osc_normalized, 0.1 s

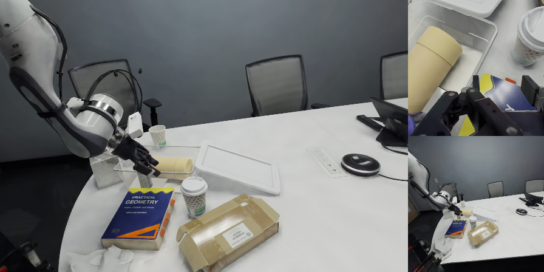R 610 38 163, 49 -36 -79, -66 -75 -7, 58. Camera 124 -535 637, 72 52 -45, 54 -83 -10

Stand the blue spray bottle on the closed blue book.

[0.023, 0.068, 0.029, 0.051, 0.052, -0.025, -0.32]
